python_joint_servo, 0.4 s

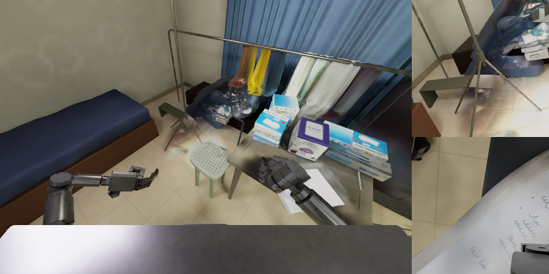R joints -90 92 -133 104 120 90 57, 429 -357 50, -25 17 -95, -37 90 25, 124, tips -60 -28 152, -101 -167 146, -80 -192 142, -6 -90 64. L joints -90 -74 -125 74 -69 -109 5, 447 382 59, 82 31 -47, 32 -95 -7, 129, tips -62 47 147, -95 192 126, -74 219 119, -11 105 32. Torso joints 14. Base. Camera 57 0 746, 69 0 -72, 0 -100 0
right.servo_j([-1.567, 1.601, -2.328, 1.817, 2.086, 1.570, 0.998])
right.gripper.move(0.124)
right.move_thumb(-0.060, -0.028, 0.152)
right.move_index(-0.101, -0.167, 0.146)
right.move_middle(-0.080, -0.192, 0.142)
right.move_ring(-0.006, -0.090, 0.064)
left.servo_j([-1.571, -1.295, -2.189, 1.299, -1.213, -1.904, 0.082])
left.gripper.move(0.129)
left.move_thumb(-0.062, 0.047, 0.147)
left.move_index(-0.095, 0.192, 0.126)
left.move_middle(-0.074, 0.219, 0.119)
left.move_ring(-0.011, 0.105, 0.032)
torso.move(0.014)
base.move(0.000, 0.000, 0.000)

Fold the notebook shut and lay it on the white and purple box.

right.servo_j([-1.660, 1.579, -2.402, 1.927, 2.020, 1.633, 0.995])
